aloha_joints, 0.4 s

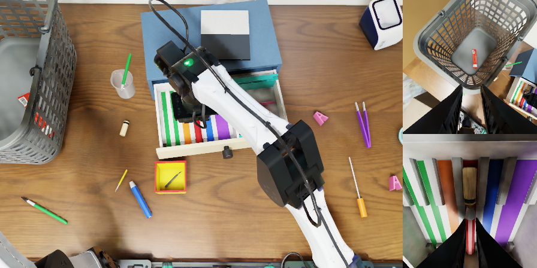R joints 39 138 126 -75 1 31, 369 53 76, 5 0 -100, 17 -99 1, 14. L joints 31 85 115 -89 -1 -4, 256 411 375, 43 29 -85, 58 -81 2, 31. Camera 33 39 898, 33 0 -94, 0 -100 0
[0.548, 1.482, 2.013, -1.552, -0.013, -0.064, 0.32, 0.683, 2.417, 2.198, -1.316, 0.023, 0.547, 0.15]

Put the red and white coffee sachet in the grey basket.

[0.767, 1.042, 1.625, -1.548, -0.029, -0.146, 0.32, 0.682, 2.385, 2.149, -1.296, 0.020, 0.546, 0.00]
